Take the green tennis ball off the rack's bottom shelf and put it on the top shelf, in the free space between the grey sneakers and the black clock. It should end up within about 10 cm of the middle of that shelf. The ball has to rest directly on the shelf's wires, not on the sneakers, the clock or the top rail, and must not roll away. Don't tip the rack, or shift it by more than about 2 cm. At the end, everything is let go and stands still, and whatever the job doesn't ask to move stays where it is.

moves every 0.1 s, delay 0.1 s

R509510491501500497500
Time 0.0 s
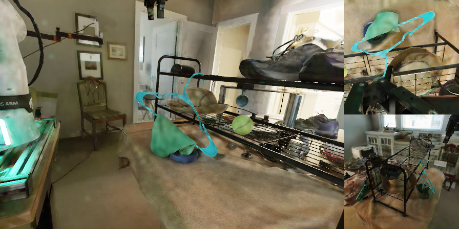C513 R484455417510597522456484589088e363391364

R517520482501500495500
R530535469502499490500
R538547458503499486500
R543555450503498481500
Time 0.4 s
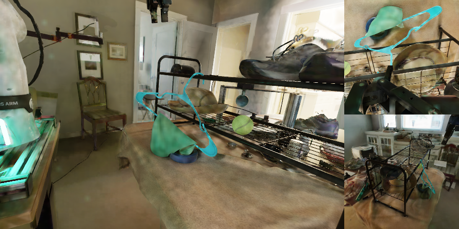C513 R489459413515596524456484589088e364391363

R543558447504498479500
R542558448504498477500
R541557450506498476500
R540553456507499477500
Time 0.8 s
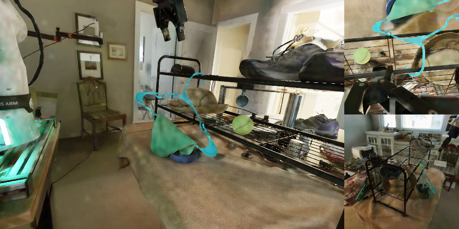C513 R503476397534590528453490588088e367391361

R540551461507499478500
R537545469505499481500
R534540475503499483500
R532535480502499485500
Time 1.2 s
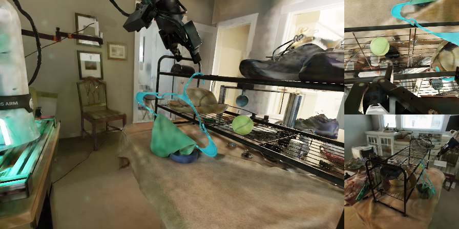C513 R515491384552578534452493588088e378392354

R531531484503499486500
R537533486504499486500
R543536488507499485500
R550544495509499485500
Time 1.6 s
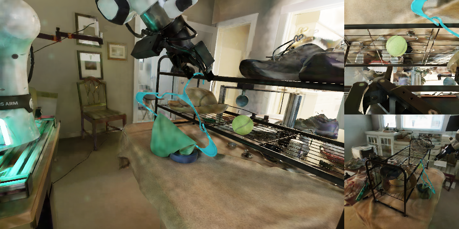C513 R525502377562571532453501588088e393399342

R555553501510498487500
R555553510510497490500
R555549515508498493500
R548537515505499494500
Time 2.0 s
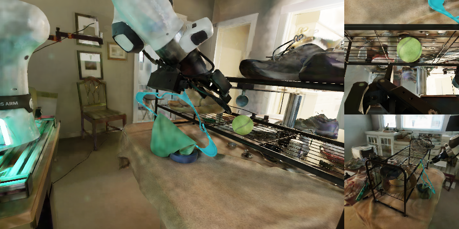C513 R537515376568563536453501588088e410417324

R542525513503500495500
R530513507501500495500
R521505501500500496500
R513501497499500496500
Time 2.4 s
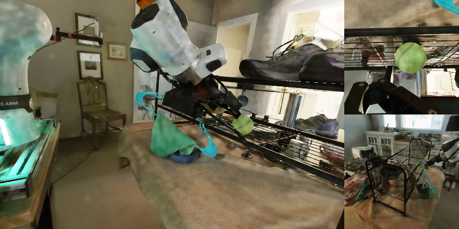C513 R546524381569560540452497588088e421429319

R510499495498500497500
R508500495498500497500
R507500496498500497500
R506501497
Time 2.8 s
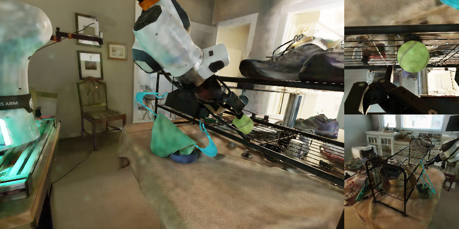C513 R548524380570560539452498588088e422431319

R504501499
R503501501
hold
hold
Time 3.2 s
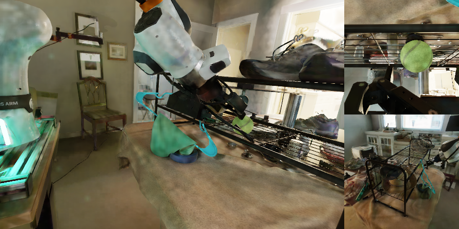C513 R549524379571559539452500588088e422432318

hold
hold
hold
R509507505
R519515511
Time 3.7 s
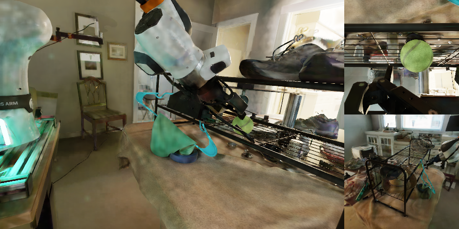C513 R549524380571559539452500588088e424433319

R529523517
R536528521
R536526519
R534523516
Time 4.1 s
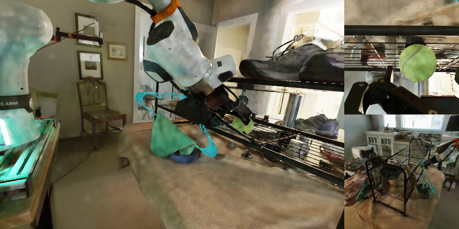C513 R556530384570560539451501587088e430437322

R527516510
R522511505
R515504501
R510500498
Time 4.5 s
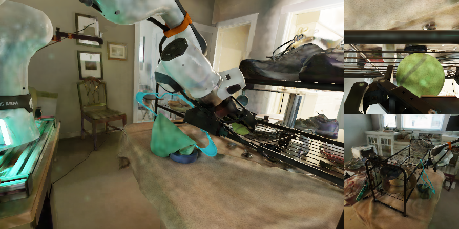C513 R563536388570560539452500587088e438443326

R506497498
R504496498
R503495499500500499460
R502496499500500500460
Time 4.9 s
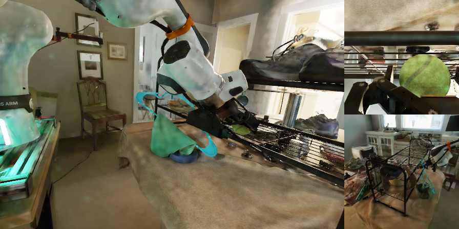C513 R564537388571559539452500588087e439444326

R501496500500499500460
R501497501500499500460
R500497501500499500460
R499498502500499500460
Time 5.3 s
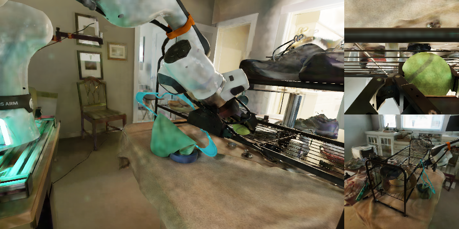C513 R565536387571559538452500588059e439444326

R499499502500499501460
R499499502500499501460
R499499501
R499499501
hold
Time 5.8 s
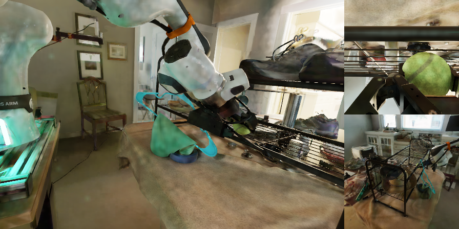C513 R565536388571559539452500588058e439444326

hold
hold
R499500498
R499501498
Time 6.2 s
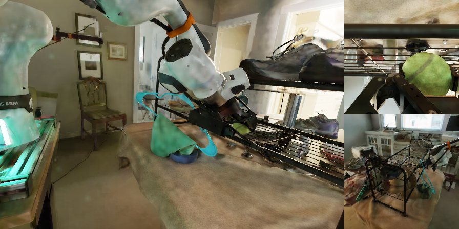C513 R565536388571559539451500587058e439444327

R499501498
hold
hold
hold
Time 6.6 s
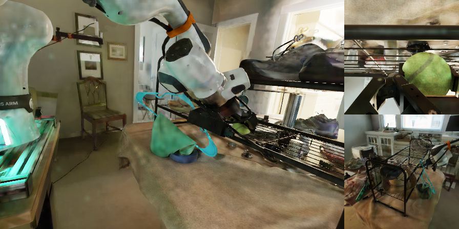C513 R565536388570559539451500587058e439443327

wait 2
R495491498
R490481495
R477470488
R463462482
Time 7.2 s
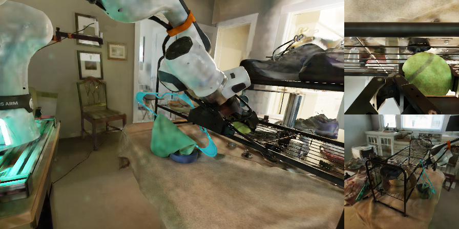C513 R565534387571560538452501588058e437441327

R445457473
R431456467
R424452468500499502490
R422448473499499504490
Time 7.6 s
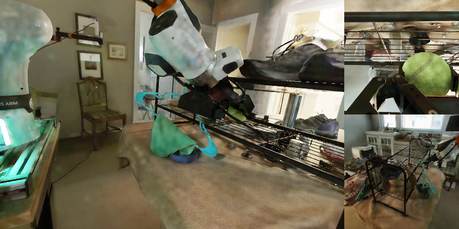C513 R554522379572559538453500588058e425431322

R431440488497499506490
R439434501495499508490
R453433515493499509490
R464436522490500511490
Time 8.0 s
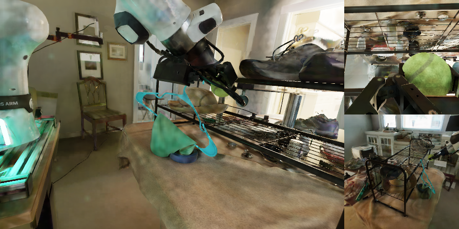C513 R538502375570559540452497588058e403413325

R480448528489500512490
R494457530489501512490
R516471534489502511490
R535475537490502510490
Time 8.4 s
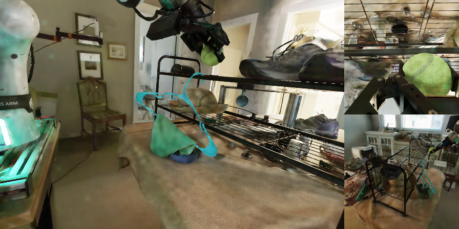C513 R532484387562569538450497587058e391395349

R554481540491501508490
R566485542492501507490
R573488543492501505490
R578490544491501503490
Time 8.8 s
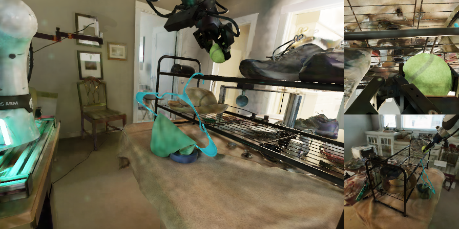C513 R542482400553577534452494587058e400392374

R574494540491499501490
R568499534493499500490
R556508522496500499490
R546511513
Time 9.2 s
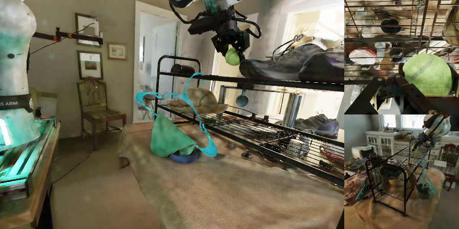C513 R560484415550582529452499587058e414399401

R533510505
R524507502501500497490
R517502500502499497490
R513498499502498496490
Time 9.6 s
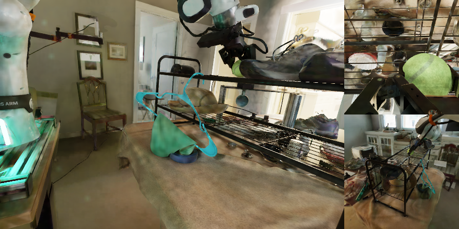C513 R567493418549583526453500588058e422407409

R511494498502498495490
R509494496502497495490
R508496496501498496490
R507498496501498496490
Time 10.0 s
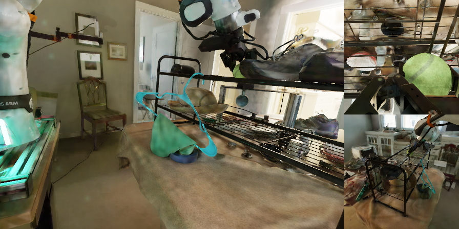C513 R568495418549583527453499588058e424409410

R506497496500498496490
R506497496500498496490
R505496496500498496490
R505496495500498496490
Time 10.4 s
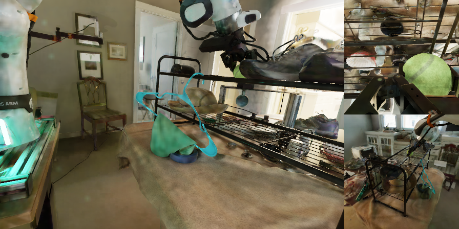C513 R569496418549583528453498588058e425409410

R505496495500498496490
R505496495499498496490
R505496495499498496490
R505496495499498496490
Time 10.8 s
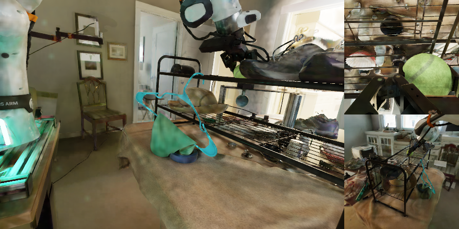C513 R569496418549582528453498588058e425409410

R505496495499498497530
R505496495499498497530
R505496495499498497530
R505493495500498496523
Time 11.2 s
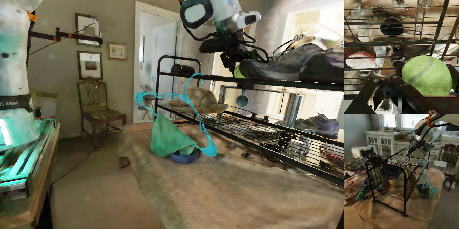C513 R569497419549583528453498588069e425410410

R501477492500499496515
R495465491501499496506
R482449489502499497500
R471438486
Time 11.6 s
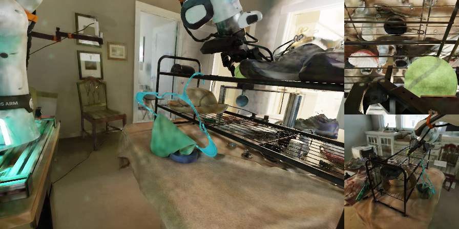C513 R570495416551582526452501588088e425409408

R462435484
R455437486503500502500
R459458492504500503500
R466478498505500504500
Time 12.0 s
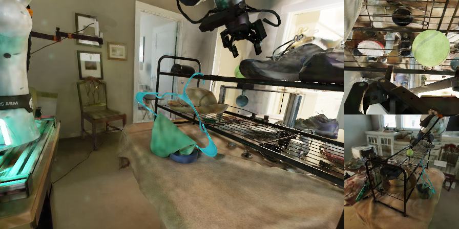C513 R566476411554580525452505587088e417401402

R474495501505500504500
R480503501503501504500
R484504501502501504500
R487502502501501503500
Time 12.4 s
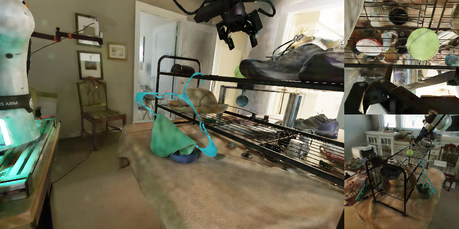C513 R562473411553580527451503587088e413397397

R489499501
R492497500
R495497499
R498497499
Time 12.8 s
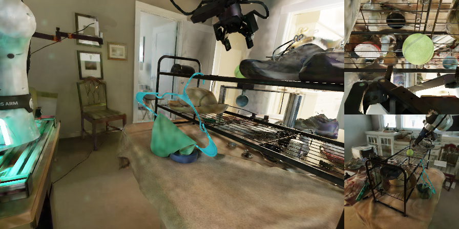C513 R559474411551581527452501588088e411396396

hold
hold
R502501501
R502502501
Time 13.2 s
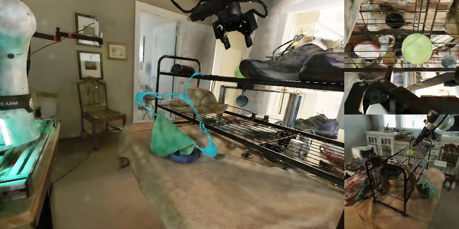C513 R558473411551581529452500587088e410396394

R502502500
R503501499
R503501499
R503501499
R503501499
R503501499
R503501499
R503500499
R503499499
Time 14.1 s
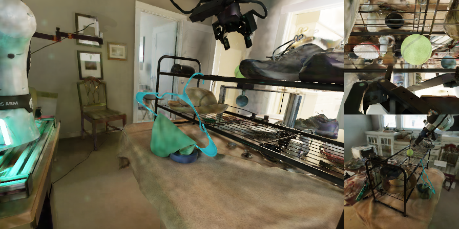C513 R558473411551581528451500587088e410396394

R503498499
R503498499
R502498499
hold
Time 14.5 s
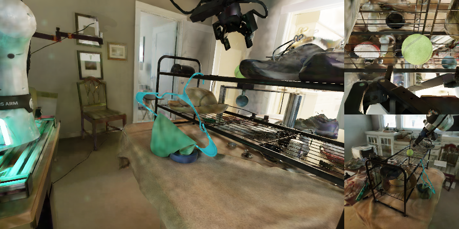C513 R559473411551581528451501587088e411396395

hold
hold
hold
hold
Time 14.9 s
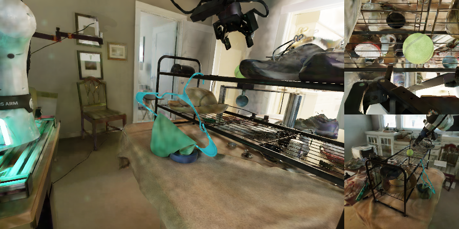C513 R559473411552581528452501588088e411396395

hold
hold
hold
hold
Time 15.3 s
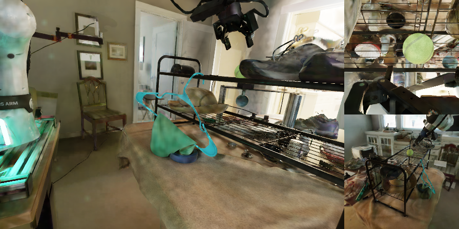C513 R559473411552581528452501588088e411396395

hold
hold
hold
hold
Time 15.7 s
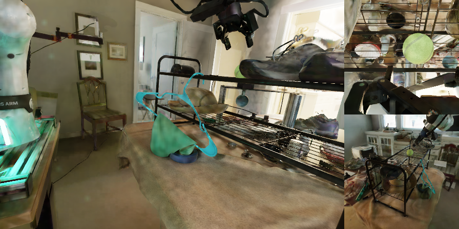C513 R559473411552581528452501588088e411396395

done
